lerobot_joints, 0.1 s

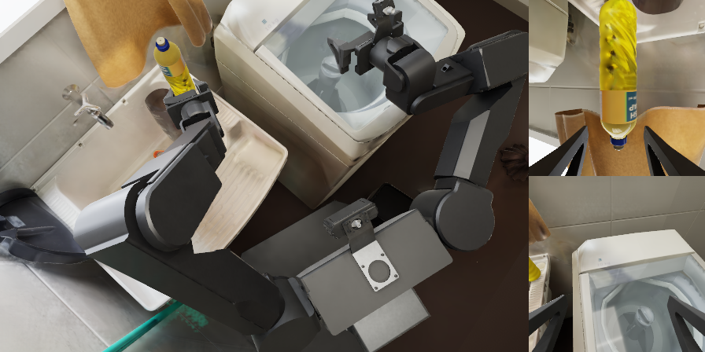R joints -102 50 75 -133 -46 -74 89, 538 -214 536, 93 3 -37, 5 -100 4, 99. L joints -39 -165 28 110 -10 -28 -29, 656 144 427, 92 -7 -38, 8 100 0, 54. Torso joints 143. Base. Camera 220 173 1127, 22 -12 -97, -49 -87 0
{"right_j1.pos": -102.1, "right_j2.pos": 49.5, "right_j3.pos": 74.8, "right_j4.pos": -132.6, "right_j5.pos": -46.1, "right_j6.pos": -74.0, "right_j7.pos": 88.8, "right_grip.pos": 99, "left_j1.pos": -38.6, "left_j2.pos": -165.3, "left_j3.pos": 27.7, "left_j4.pos": 110.2, "left_j5.pos": -9.6, "left_j6.pos": -27.7, "left_j7.pos": -29.3, "left_grip.pos": 54, "t1.pos": 143.4, "forward.pos": 0.0, "left.pos": 0.0, "turn_left.pos": 0.0}

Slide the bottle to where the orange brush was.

{"right_j1.pos": -102.1, "right_j2.pos": 49.5, "right_j3.pos": 74.8, "right_j4.pos": -132.6, "right_j5.pos": -46.1, "right_j6.pos": -74.0, "right_j7.pos": 88.8, "right_grip.pos": 99, "left_j1.pos": -38.6, "left_j2.pos": -165.2, "left_j3.pos": 27.7, "left_j4.pos": 110.1, "left_j5.pos": -9.6, "left_j6.pos": -27.8, "left_j7.pos": -29.3, "left_grip.pos": 59, "t1.pos": 143.4, "forward.pos": -0.1, "left.pos": 0.0, "turn_left.pos": 0.0}
